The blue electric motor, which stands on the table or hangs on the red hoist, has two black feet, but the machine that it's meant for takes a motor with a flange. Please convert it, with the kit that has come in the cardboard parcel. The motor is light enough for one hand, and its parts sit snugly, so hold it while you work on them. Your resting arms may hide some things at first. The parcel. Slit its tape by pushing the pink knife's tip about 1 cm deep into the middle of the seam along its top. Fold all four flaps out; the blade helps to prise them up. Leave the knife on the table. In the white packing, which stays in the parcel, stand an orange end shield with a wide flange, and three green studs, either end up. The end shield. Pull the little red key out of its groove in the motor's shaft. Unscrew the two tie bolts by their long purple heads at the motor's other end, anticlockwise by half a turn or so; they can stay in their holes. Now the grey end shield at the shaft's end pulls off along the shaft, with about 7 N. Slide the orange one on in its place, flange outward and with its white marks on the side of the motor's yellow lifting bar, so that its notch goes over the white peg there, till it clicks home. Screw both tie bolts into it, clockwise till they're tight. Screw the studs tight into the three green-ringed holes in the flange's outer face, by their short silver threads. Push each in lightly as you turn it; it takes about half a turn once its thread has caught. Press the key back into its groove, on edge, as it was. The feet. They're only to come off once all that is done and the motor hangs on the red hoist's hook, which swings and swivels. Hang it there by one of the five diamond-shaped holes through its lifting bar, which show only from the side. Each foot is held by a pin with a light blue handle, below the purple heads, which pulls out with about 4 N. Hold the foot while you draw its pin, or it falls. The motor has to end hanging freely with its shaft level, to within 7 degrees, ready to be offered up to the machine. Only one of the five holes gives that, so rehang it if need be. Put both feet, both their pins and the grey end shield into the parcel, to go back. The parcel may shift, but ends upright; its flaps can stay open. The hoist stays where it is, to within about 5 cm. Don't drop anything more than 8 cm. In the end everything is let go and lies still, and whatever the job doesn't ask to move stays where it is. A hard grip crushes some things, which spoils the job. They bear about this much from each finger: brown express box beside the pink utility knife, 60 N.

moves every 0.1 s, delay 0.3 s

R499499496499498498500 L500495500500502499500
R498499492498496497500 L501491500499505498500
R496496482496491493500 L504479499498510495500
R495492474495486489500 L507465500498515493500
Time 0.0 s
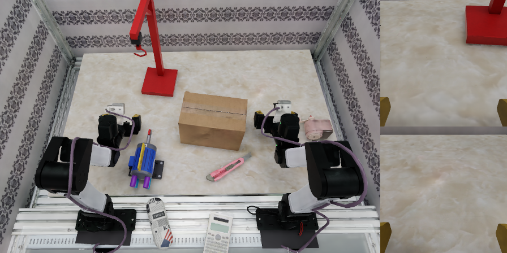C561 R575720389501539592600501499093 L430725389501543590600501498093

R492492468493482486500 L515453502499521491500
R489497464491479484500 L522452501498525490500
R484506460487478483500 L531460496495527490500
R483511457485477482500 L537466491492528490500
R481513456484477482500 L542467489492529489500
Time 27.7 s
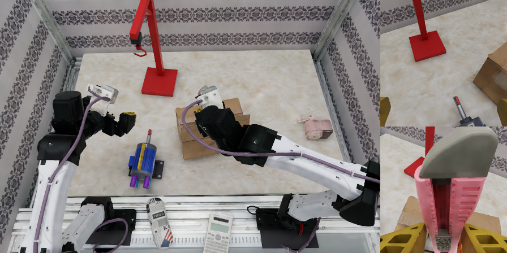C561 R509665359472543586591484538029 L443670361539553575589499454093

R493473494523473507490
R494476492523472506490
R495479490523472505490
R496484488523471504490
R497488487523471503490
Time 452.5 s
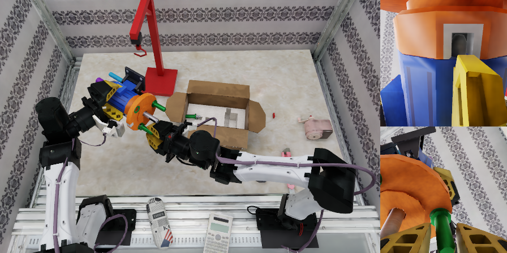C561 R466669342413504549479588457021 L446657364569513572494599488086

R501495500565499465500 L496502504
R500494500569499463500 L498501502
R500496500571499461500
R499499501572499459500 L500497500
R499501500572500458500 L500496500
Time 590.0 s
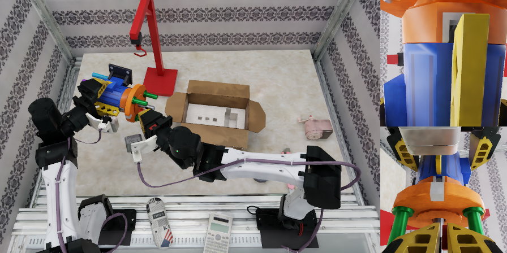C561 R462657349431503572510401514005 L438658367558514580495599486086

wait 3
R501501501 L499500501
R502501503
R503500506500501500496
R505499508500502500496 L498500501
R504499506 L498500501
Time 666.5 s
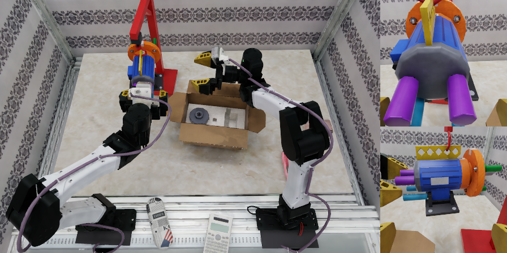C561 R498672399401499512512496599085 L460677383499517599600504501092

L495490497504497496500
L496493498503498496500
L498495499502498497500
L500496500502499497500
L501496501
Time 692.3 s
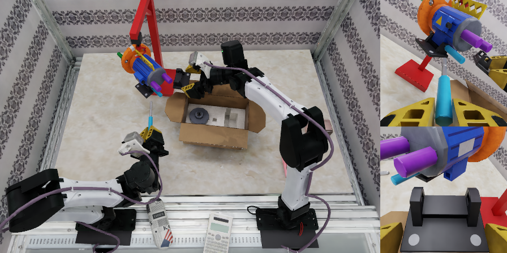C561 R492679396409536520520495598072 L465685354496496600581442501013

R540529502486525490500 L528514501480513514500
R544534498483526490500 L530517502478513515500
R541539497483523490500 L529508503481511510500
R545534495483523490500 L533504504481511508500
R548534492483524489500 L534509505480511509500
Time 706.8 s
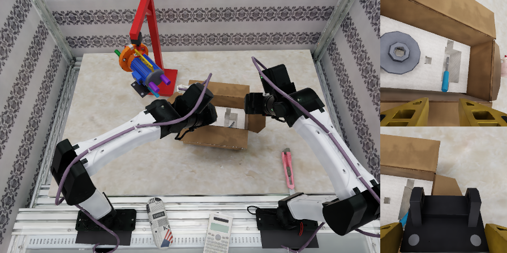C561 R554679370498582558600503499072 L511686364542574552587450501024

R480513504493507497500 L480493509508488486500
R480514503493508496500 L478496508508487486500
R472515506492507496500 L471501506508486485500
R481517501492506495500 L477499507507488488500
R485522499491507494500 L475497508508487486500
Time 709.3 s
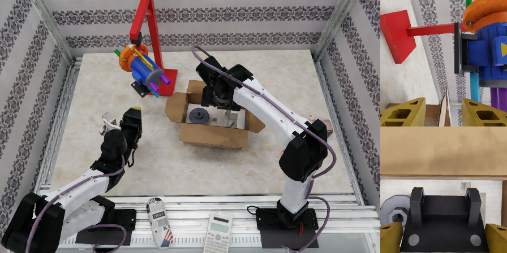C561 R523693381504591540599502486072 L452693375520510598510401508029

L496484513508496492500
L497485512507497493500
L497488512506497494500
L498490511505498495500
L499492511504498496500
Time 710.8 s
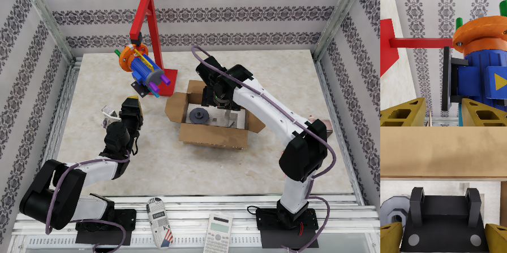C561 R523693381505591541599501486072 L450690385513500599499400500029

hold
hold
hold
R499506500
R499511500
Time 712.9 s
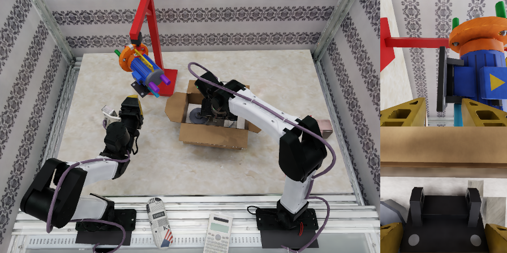C561 R523709381505592540599500486074 L451689385513498599497400499029

hold
hold
hold
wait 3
R500493499
R500487499
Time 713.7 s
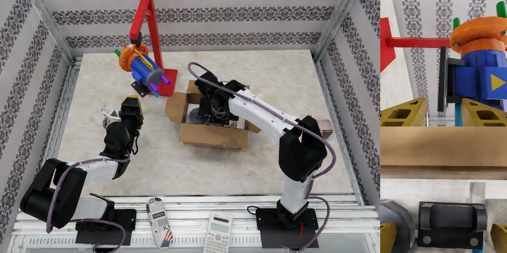C561 R522709382505591541599501486083 L450689385513499599497400499029

R500474498501500500500
R500460498502499501500
R498452497506496502500
R498452495510493502500
R494457491514488502500
R488458492518485503500
R479465494521483504500
R471469498523483505500
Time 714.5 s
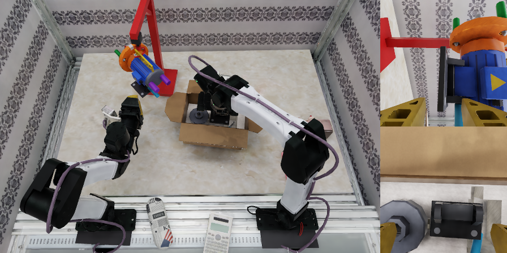C561 R520699382501589546599504490083 L450689385513499599497400499029

R463471501525483506495
R458469502526483507495
R454467503527483508494
R452464504528484509494
R451464504528484510494
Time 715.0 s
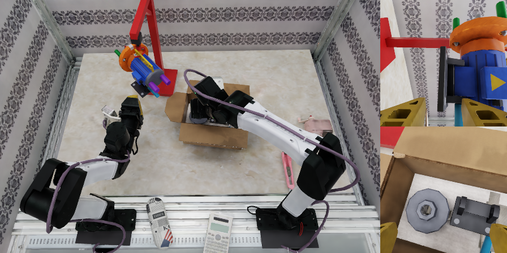C561 R511693377487578562599507512080 L450689385513499599497400499029

R450464505529484511494
R451464506529484512494
R454465507528485512494
R464468508522489510494
R467473509521489509494
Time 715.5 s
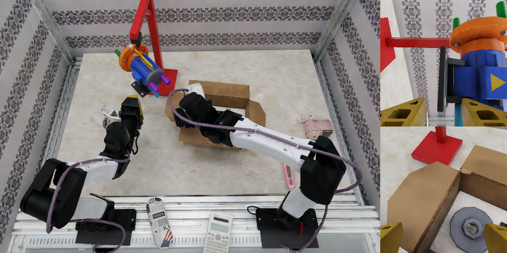C561 R494690375468559574593506536070 L450689385513499599497400499029

R470480509519489507494
R471487507517489506494
R475488504514490505494
R476486502513489506494
R477486502512489506494
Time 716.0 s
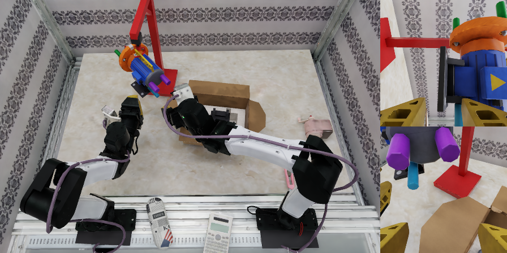C561 R483684377454538580587503549060 L450689385513499599497400499029

R477488502512488506494
R479490502511489505494
R482491502510489505494
R483489503511490505494
R484489504511490505494
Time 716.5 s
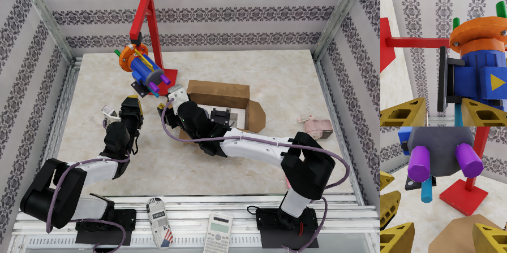C561 R478684378447527580583499555049 L450689385513499599497400499029

R486490503509491504500
R490491503507493504500
R494491503505495504500
R496492503504496503500
R496494503503496502500
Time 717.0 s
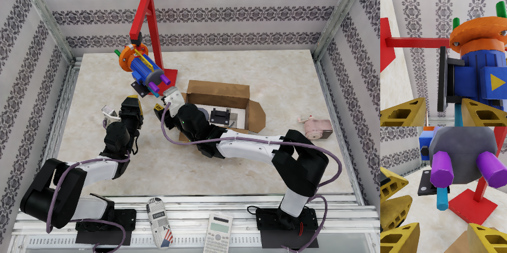C561 R473684378440520578579496561041 L450689385513499599497400499029

R496495503503496502500
R497496503502497502500
R498497502502498502500
R499497501
hold
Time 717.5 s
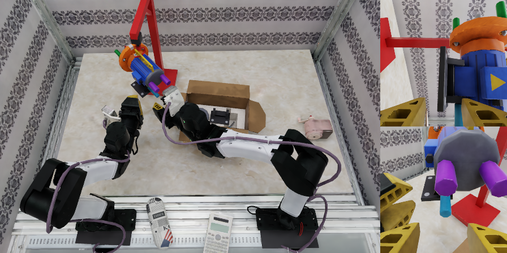C561 R472682379438517577577496564041 L450689385513499599497400499029

hold
hold
R501502501
R501502501
R501502501
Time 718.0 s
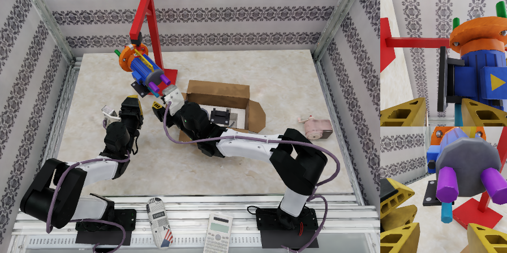C561 R472681379436514576576496565041 L450689385513499599497400499029

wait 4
R499502502 L500500503
R498503503 L500500506
R496504507499501499500 L500499512501499500500
R494502510 L501501517
R491498512500502501495 L502504519
R490492513501502502495 L502503518
R490486511502501503500 L502501513
R491484510502501503500 L503501511
R491484510502501503500 L504501510
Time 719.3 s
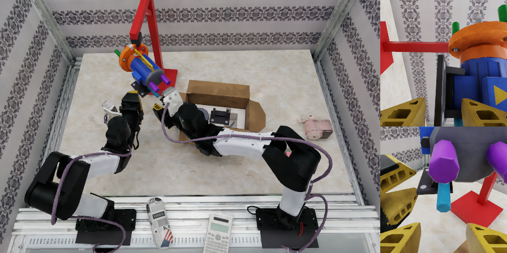C561 R471688381438519576577495564038 L450689390511499599497400499029

R490485510502500503500 L505501511
R492486508 L505501509
R493487508 L505502508
R492487508 L505502508
R492486506 L505503507
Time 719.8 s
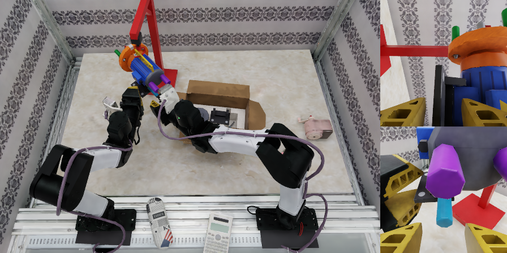C561 R469688384438518576577495564037 L450688394510498600497400499029

R493486504 L504503505
R495485503 L504503503
R495485502 L503503502
R495485502 L504503502
R495485502 L504503502
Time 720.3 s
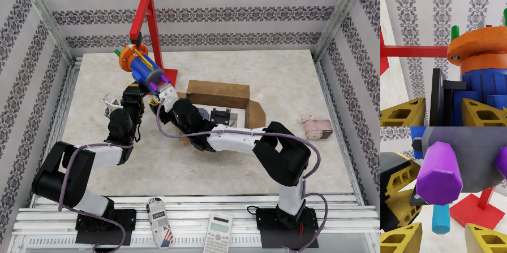C561 R468688386439518577577495563037 L450688396510498599497400498029

R495488502 L503503502
R497494501 L502501501
hold
R500503500
R500503500
R500503500
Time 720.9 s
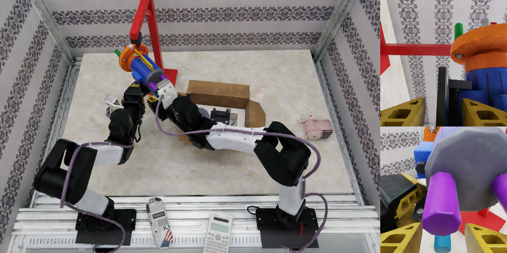C561 R467684387438514577577496563037 L451689396512498599497400498029

R500503500
R500502500
hold
hold
hold
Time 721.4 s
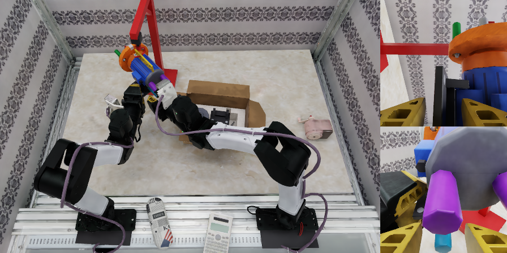C561 R466684387438515577577496564037 L451689396512497599497400498029

hold
R500500500500500500495
R500500500500500500495 L500502500
R500500500500500500494 L500503500500499501495
R500500500500500500494 L500503500500499501495
R500500500500500500494 L500501500500499501494
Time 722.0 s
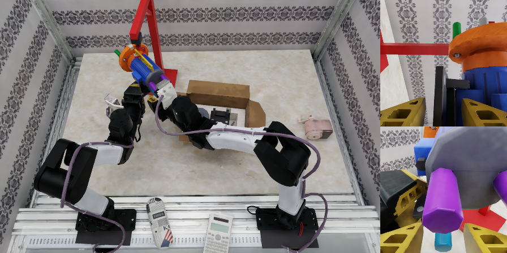C561 R466685387438516577577496564034 L451689396512497599497400498029

R500500500500500500494 L499499499501499500494
R500500500500500500494 L499498499501499500494
R500500500500500500494 L500499499501499500494
R500500500500500500494 L500500499500500500494
R500500500500500500494 L499501499500500500494
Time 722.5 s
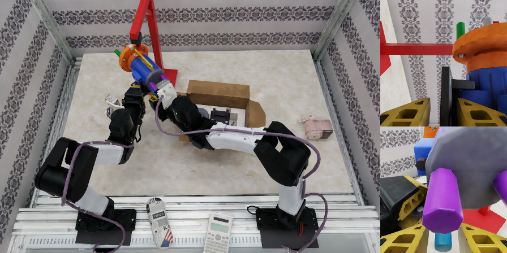C561 R466685387438516577577496564023 L451690396512498599497400498020

R500500500500500500494 L499501499500499500494
R500500500500500500494 L500501499500500500495
R500500500500500500495 L500501499499500500495
R500500500500500500495 L498502500499499500495
R500500500500500500495 L499503499499500500495
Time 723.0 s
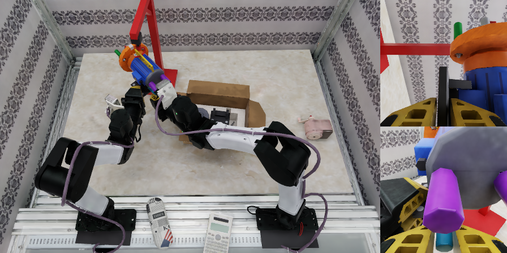C561 R466685387438516577577496564013 L451689396512497599497400497009

R500500500500500500495 L499503500499500500495
R500500500500500500507 L499503500499500500507
L500503499
L500503499
L500503499
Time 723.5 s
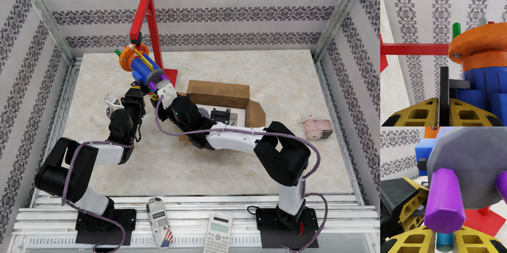C561 R466685387438516577577496564012 L451689396512497599497400497007

L500503499
L500503499
L500503499
L500503499
L500503499
L500503499
L500502499
L500503499
L500502499
L500502500
L500502500
L500502500
L500502500
L500502500
L500502500
L500502500
L500502500
L500502500
L500502500
L500502500
L500502500
R501500499501500499500 L498502500499499500500
R502500497502501498500 L495501501499498500500
R503500496503501496500 L493501501499497500500
R505500494504501495500 L490501501499496500500
R506500493502501497500 L487500501499494500500
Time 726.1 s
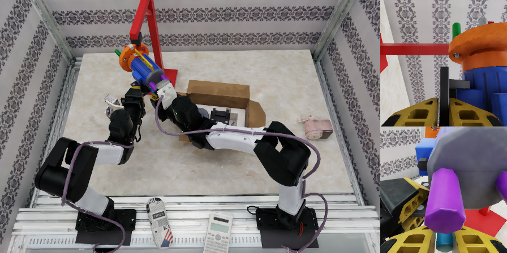C561 R466685387437516576577496564012 L451689396512496599497400497007

R507500493 L485500502499493500500
R509500492497501503500 L485500502499493500500
R510500492494501507500 L485500502499493500500
R510500490493501508500 L485500502499493500500
R510500488493500507500 L485500502499493500500
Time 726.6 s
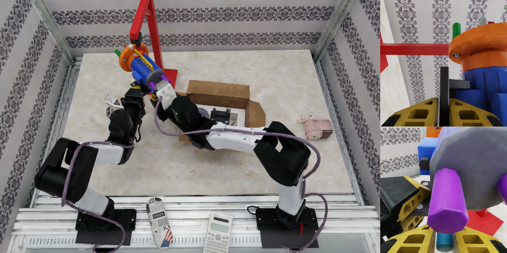C561 R466685387438516576576492564012 L451689396512497599497400497007

R510500488497500503500 L485500502499493500500
R510500488500500498500 L484500502499493500500
R509500489 L485500502500493500500
R509500490 L486500502500493500500
R510500491 L486500503500494500500
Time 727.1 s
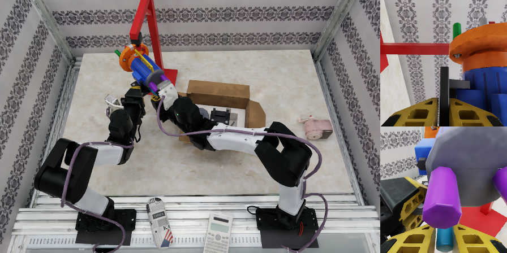C561 R467685386437515576577498564012 L451689396512497599497400497007

R510500491 L486500503500494500500
R510500492 L487500502500494500500
R511500492 L489500502500494500500
R511499493 L492499501500495500500
R509497495 L494499501500496500500
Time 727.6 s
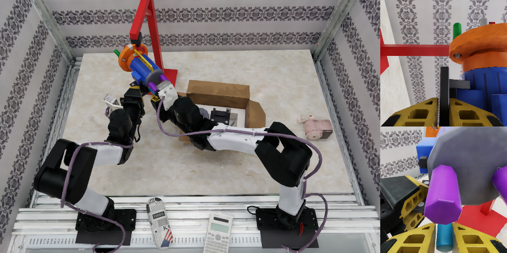C561 R467685386436515576576497565012 L450689396512497599497400498007

R507496498 L495498501501497500500
R505496501501503501500 L496499501
R504496502501503501500 L497499501
R503497502501503501500 L497499501
R503496503 L497499501
